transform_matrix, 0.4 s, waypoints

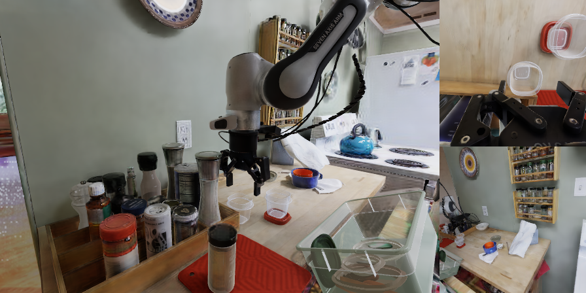R 409 358 88, -1 -1 -100, -100 -10 1, 88. Camera 57 756 318, 73 -65 -20, -66 -75 1
matrix: 0.097 -0.995 -0.010 0.409 -0.995 -0.097 -0.011 0.358 0.010 0.011 -1.000 0.088; gripper: 0.088

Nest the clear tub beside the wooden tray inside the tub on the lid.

matrix: 0.088 -0.996 -0.006 0.413 -0.996 -0.088 -0.004 0.361 0.003 0.006 -1.000 0.067
